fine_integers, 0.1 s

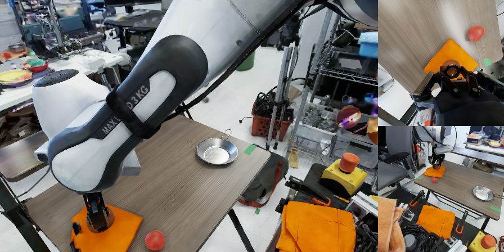R 661 258 62, -1 1 -100, -90 43 2, 59. Camera 271 405 562, 53 -63 -56, -77 -64 0
66145,25788,6182,16655,-26537,-198,5912

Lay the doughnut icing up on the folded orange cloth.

67200,26385,4501,16585,-26639,0,1873
